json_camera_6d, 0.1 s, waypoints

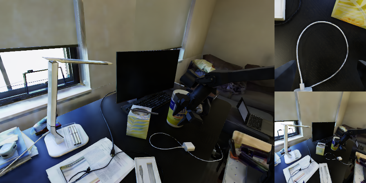R 186 127 652, -51 75 41, -10 -53 84, 64. Camera 558, 8 -89 -45
{"arm": {"position": [0.186, 0.127, 0.652], "rotation": [-0.853, -0.390, -0.348, -0.103, -0.528, 0.843], "gripper": 0.064}}

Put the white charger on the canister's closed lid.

{"arm": {"position": [0.235, 0.175, 0.671], "rotation": [-0.873, -0.326, -0.364, -0.172, -0.493, 0.853], "gripper": 0.064}}
